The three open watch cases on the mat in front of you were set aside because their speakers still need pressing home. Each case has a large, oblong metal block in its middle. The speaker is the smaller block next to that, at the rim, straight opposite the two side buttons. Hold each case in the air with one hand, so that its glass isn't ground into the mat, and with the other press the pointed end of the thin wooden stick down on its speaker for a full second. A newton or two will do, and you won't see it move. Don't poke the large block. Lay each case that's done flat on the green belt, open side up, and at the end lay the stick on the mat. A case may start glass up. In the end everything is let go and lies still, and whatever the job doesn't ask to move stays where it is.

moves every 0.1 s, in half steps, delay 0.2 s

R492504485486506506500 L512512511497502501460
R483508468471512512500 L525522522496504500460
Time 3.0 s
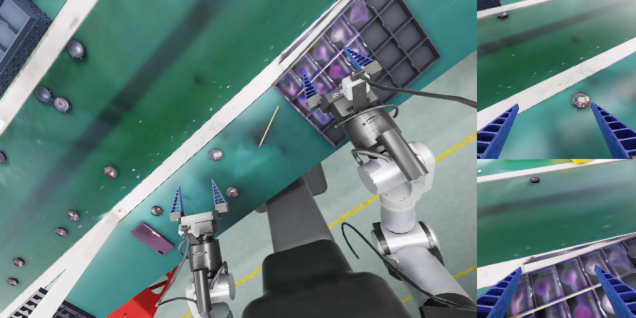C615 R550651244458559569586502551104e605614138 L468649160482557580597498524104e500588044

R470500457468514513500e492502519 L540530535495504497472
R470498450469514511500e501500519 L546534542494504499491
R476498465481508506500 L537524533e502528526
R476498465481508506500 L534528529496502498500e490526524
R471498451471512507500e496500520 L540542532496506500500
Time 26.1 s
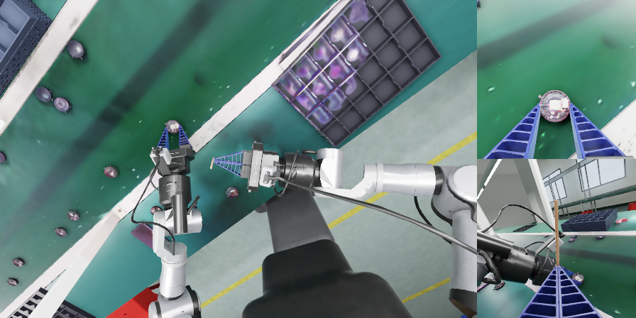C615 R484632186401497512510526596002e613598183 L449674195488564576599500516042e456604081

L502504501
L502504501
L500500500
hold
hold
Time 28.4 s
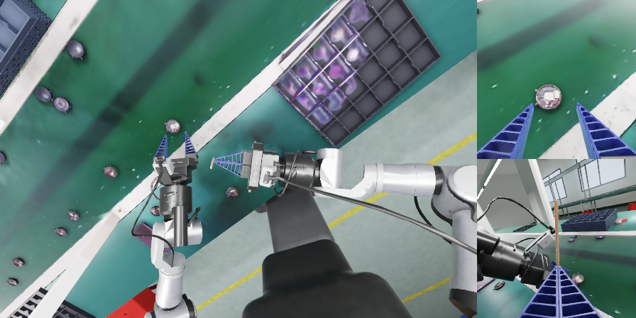C615 R484632186401497512510526596003e613598183 L453668190493564576600500509061e453599075

L547486441500522500500
L547488441501522498500
L528494463499512497500
L528496463498512499500
L539494452500518500500
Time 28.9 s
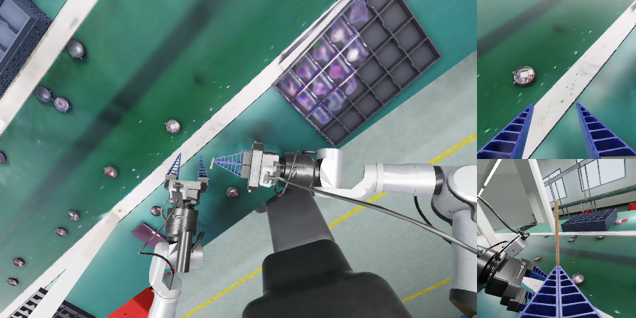C615 R484632186401497512510526596003e613598183 L464664176507564577600500491061e447588065

L546496438500522500500
L527498462500514500500
L527500462498512499500
L537498452500518500500
L547500437500522500500
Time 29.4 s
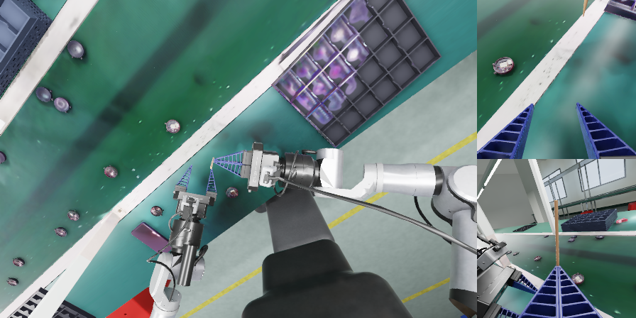C615 R484632186401497512510526596003e613598183 L472663165518564575597500477061e445580060

L528500463500514500500
L528502463498512499500
L539500452500518500500
L546504438498522499500
L527504462500514500500
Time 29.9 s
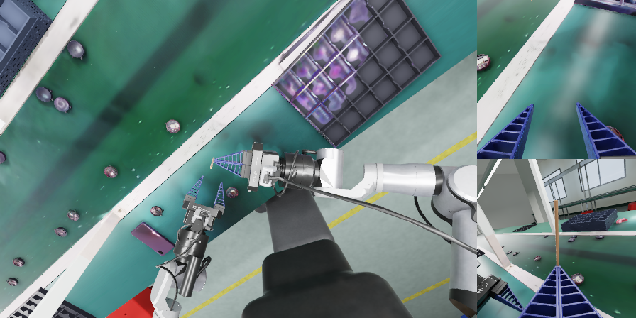C615 R484632186401497512510526596003e613598183 L479663156527564572593500465061e443574057

L525506466500512500500
L529510461499514502500
L530512457497514501500
L522508466500512500500
L518508471500510500500
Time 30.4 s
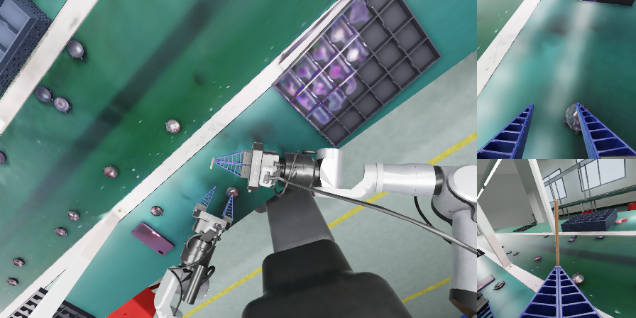C615 R484632186401497512510526596003e613598183 L489664143538564566587500450061e442570056

L511506483
L508508489500506500500
L508510489500510500500
L506510489500512500500
L504508493500510500500
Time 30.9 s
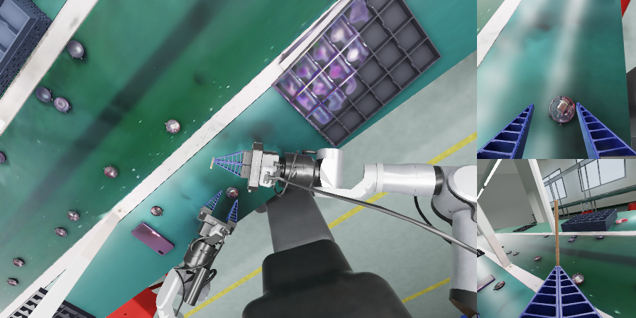C615 R484632186401497512510526596003e613598183 L493666138543564563583500444061e441569056

L504508493499508502500
L506506492500506500500
L505506494500506500500
L504508493502508501500
L502504496
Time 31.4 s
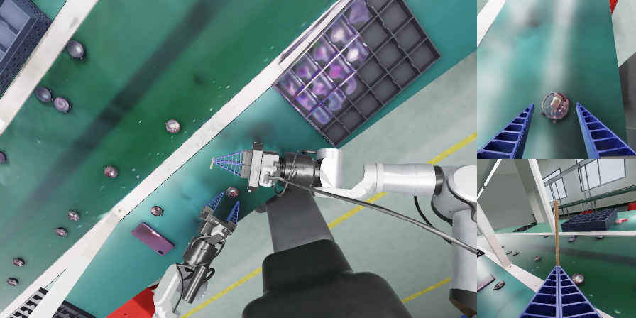C615 R484632186401497512510526596003e613598183 L495668136548564560578499438061e438569060

hold
hold
hold
L499504502499504502500
L500506504499506502500
L499510506500506500500
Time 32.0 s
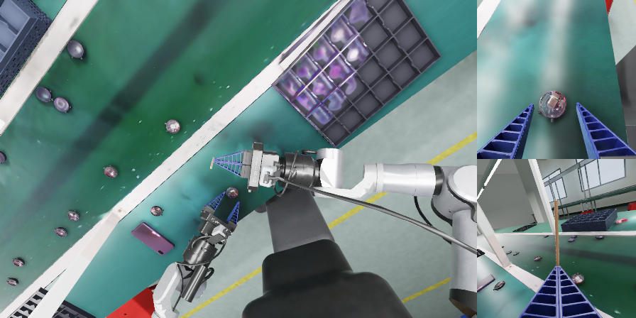C615 R484632186401497512510526596003e613598183 L495669135550564558576500435061e438569061

L500512504500506500500
L498510504
L498508504500504500500
L501510503498506499500
L501510503500506500500
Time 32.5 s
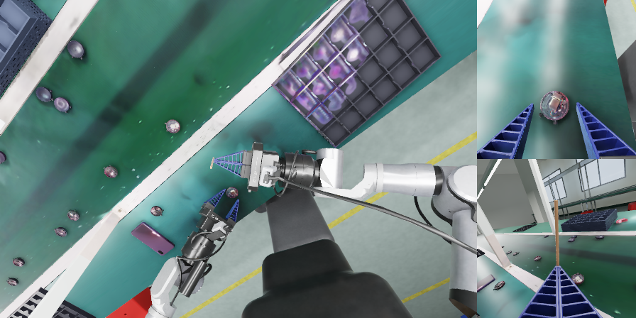C615 R484632186401497512510526596003e613598183 L495671136552564556573500432061e435570065

L499508502
L500510500
L501506503500502500461
L502502501500502500461
L499500502500500500474
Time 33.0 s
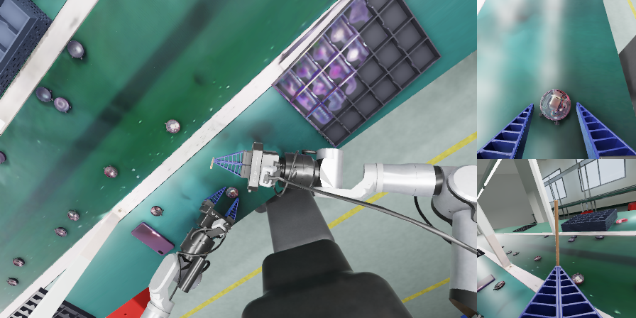C615 R484632186401497512510526596003e613598183 L495673136554564554571500429055e434571068

L500500500500500500482
L500500500500500500482
L500500500500500500482
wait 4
R499502502 L495478509500494500490
R497504501 L492456519500488500490
R496506500 L486452540500484500490
R493508501 L482460556500482500490
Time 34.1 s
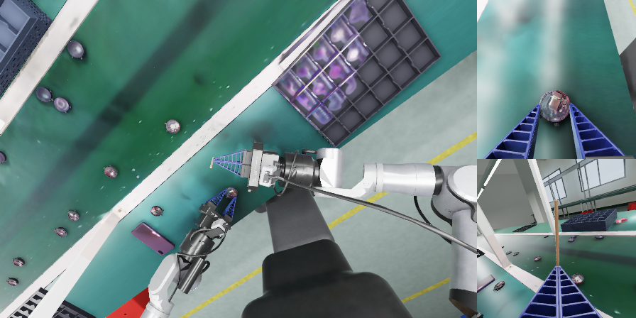C615 R484632186401497512510526596003e613598183 L494671138553565555572500431041e434571068

R495508502 L481466558500484500490
R495508502 L480474560501484498490
R495508502 L475478566503482499490
R493506501 L477480565503484499490
R495506502 L478480563500484500490
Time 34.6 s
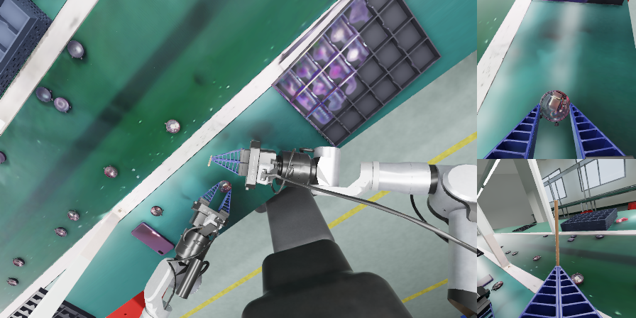C615 R482634187401497512510526596003e611599183 L489663151544565562582499443042e433569068

R495506502 L475480568502482501490
R495508502 L479480566503484499490
R496508500 L479484561501486498490
R496508500 L479484557502486501490
R496506500502500501498 L481486549502488501490
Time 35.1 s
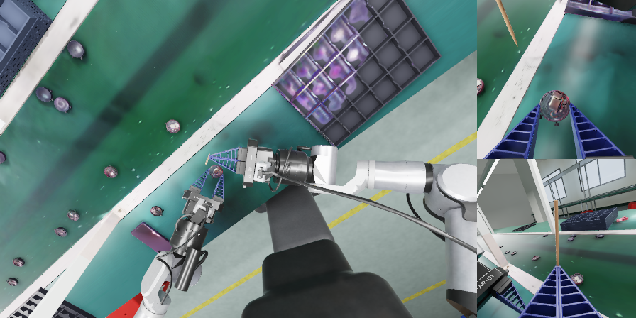C615 R481635187401496512510526596003e608599183 L483659166534565568590499456042e433573071

R498506499 L488486539501490498490
R500506500 L491490529502494501490
R498504499 L493492521502492501490
R498504499 L492492519500490500490
R499506497 L495492518501492498490
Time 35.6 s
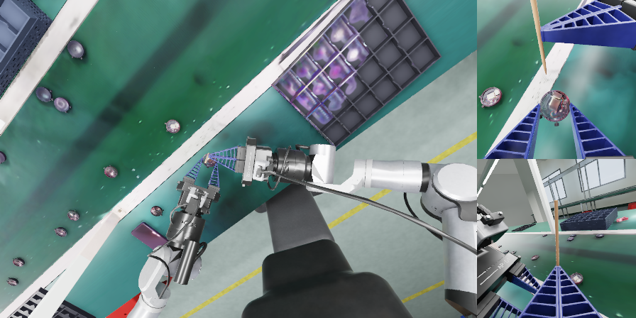C615 R480636187401496512510526596003e607600183 L479656176527565571594500465042e434577075

R498506499 L496492516501494498490
L495494513500494500490
R500502500 L498494512500494500490
R501504498 L500492513502494501490
L499494511
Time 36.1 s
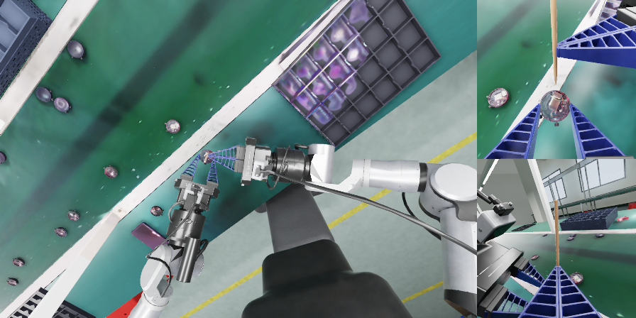C615 R480637187401496512510526596003e606600183 L477655179522565572596499471042e435580075

R498504499 L501496503
R498506499
R499504497
hold
hold
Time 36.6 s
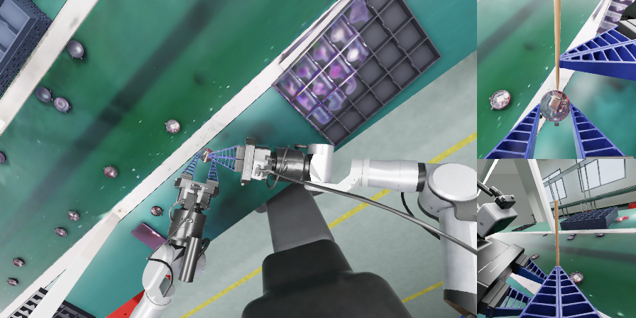C615 R480638187401496512510526596003e606600183 L477655181521565573596500473042e436582075

hold
R500504500
R500508500
R500510500
R500508500
R500506500
R500504500
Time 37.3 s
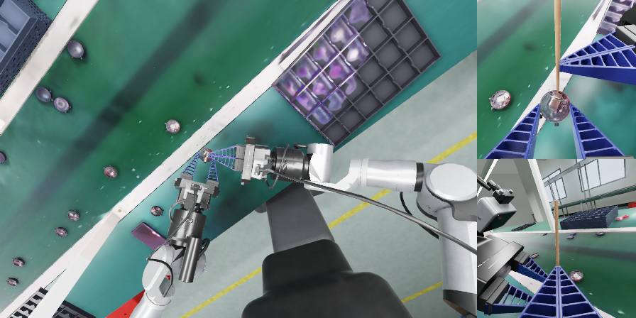C615 R480640187401496512510526596003e605601183 L477654181521565573596500473042e436582075

R498504499
hold
R500504500
hold
R500504500
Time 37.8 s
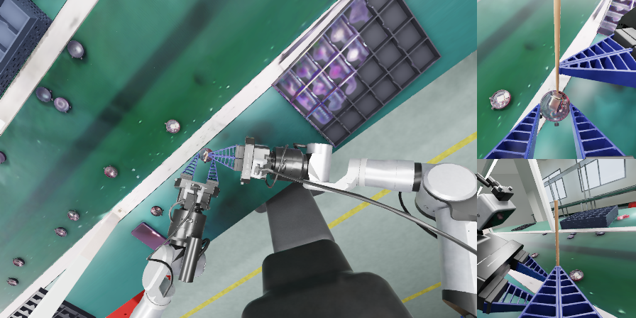C615 R479640186401496512510526596003e604601183 L477655180520565573596500473042e436582075

R500500500
hold
hold
hold
hold
R501502503
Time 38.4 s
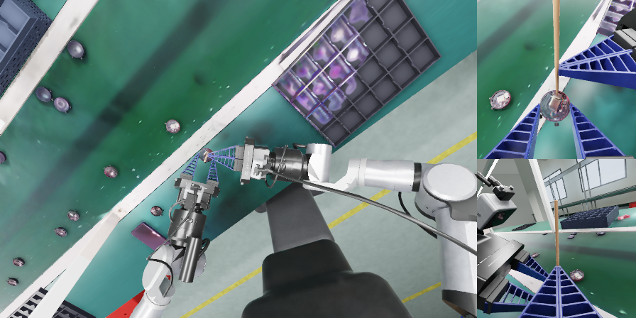C615 R479640186401496512510526596002e605601183 L477654180521565573596500473042e436582075

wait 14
R501486503
R502470505
R513452514
R524442515
R516462508 L476510503501488498490
R502482496 L452520506501476498490
R498494495 L434528501498474499490
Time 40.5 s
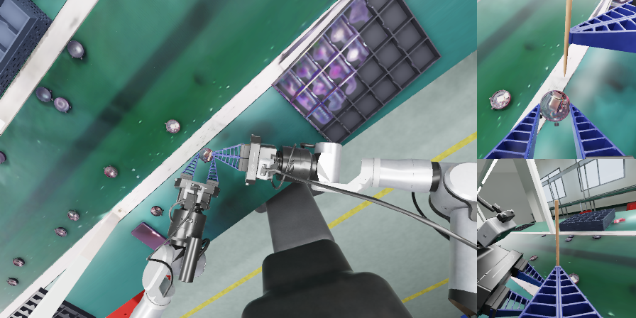C615 R483633190401497512511525596002e610597185 L476654181520564574597500474042e436582075

R497494496 L429526501497478501490
R497494496 L431522502499482502490
R497494496 L433522503500482500490
R497494496 L428524503498480499490
R499494497 L431524502498480499490
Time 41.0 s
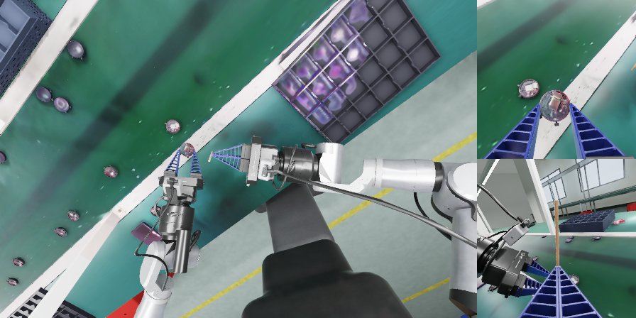C615 R483633190401497512511525596002e611597185 L460659183506564577600499493042e440585072

L433528503499480502490
L439530504499482502490
L447528502500484500490
L461518502500488500490
L470522500500488500490
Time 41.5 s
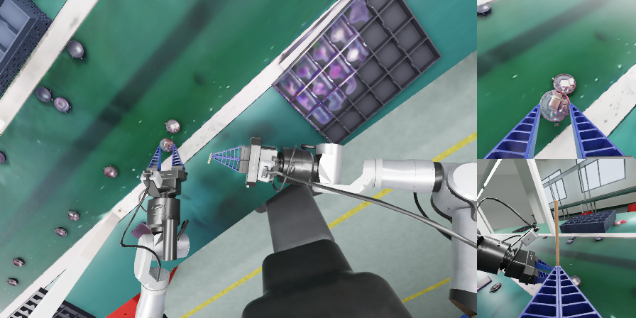C615 R483632189401496512510526596002e611597185 L444666184493564576600499510042e443589072

L477522501500486500490
L483522498500486500490
L486518497500488500490
L489516494498492499490
L493514496498490499490
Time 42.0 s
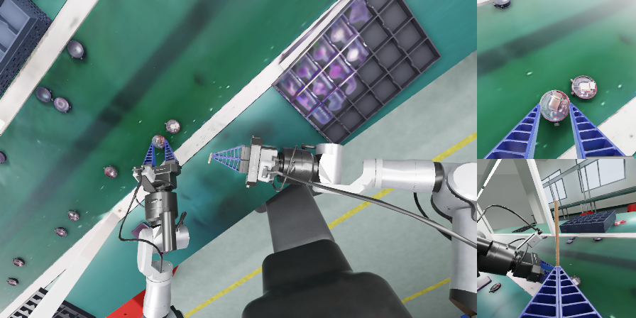C615 R483632189401496512510526596002e611597185 L438670185485564576598499521042e448594073

L495514497498486499490
L497514496498486499490
L494516495499486502490
L496514495500492500490
L499514493
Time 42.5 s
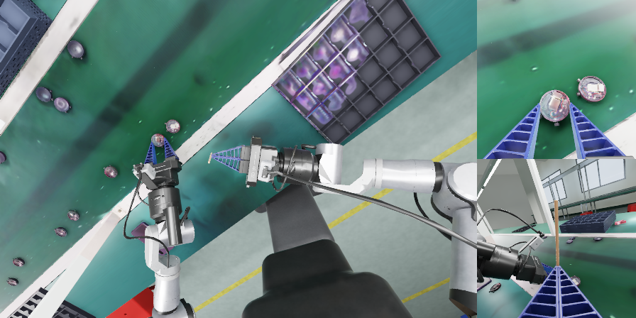C615 R483632189401496512510526596002e611597185 L437673185477564574595499530042e453599074

L498508495498500499514
L499506497497500501513
L499504497499500502511
L501504498
L500504496
